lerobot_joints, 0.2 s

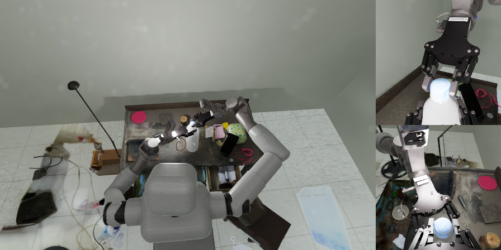R joints 97 51 -100 -75 65 6 70, 476 -109 341, -5 85 -53, 100 5 -1, 30. L joints -27 23 42 -103 -33 22 -19, 475 -104 297, 44 -89 -9, -90 -44 0, 54. Camera -112 -44 1270, 53 -3 -85, -7 -100 -1
{"right_j1.pos": 97.1, "right_j2.pos": 50.9, "right_j3.pos": -100.3, "right_j4.pos": -75.4, "right_j5.pos": 64.9, "right_j6.pos": 5.7, "right_j7.pos": 69.9, "right_grip.pos": 43, "left_j1.pos": -27.4, "left_j2.pos": 22.8, "left_j3.pos": 41.8, "left_j4.pos": -102.5, "left_j5.pos": -33.3, "left_j6.pos": 21.9, "left_j7.pos": -19.0, "left_grip.pos": 77}

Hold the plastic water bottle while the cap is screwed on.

{"right_j1.pos": 97.6, "right_j2.pos": 56.5, "right_j3.pos": -100.2, "right_j4.pos": -84.6, "right_j5.pos": 66.1, "right_j6.pos": 11.4, "right_j7.pos": 59.5, "right_grip.pos": 21, "left_j1.pos": -27.4, "left_j2.pos": 22.8, "left_j3.pos": 41.8, "left_j4.pos": -102.5, "left_j5.pos": -33.3, "left_j6.pos": 21.9, "left_j7.pos": -19.1, "left_grip.pos": 21}
